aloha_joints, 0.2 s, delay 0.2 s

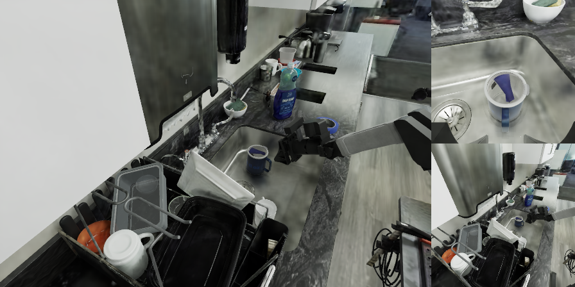R joints -28 142 95 17 -11 -7, 566 -269 136, 84 -22 -49, -26 -97 0, 47. Camera 420 497 784, 40 -68 -61, -87 -49 -2
[-0.489, 2.482, 1.660, 0.296, -0.199, -0.119, 0.63]

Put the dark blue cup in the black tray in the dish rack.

[-0.488, 2.560, 1.705, 0.318, -0.189, -0.102, 0.65]
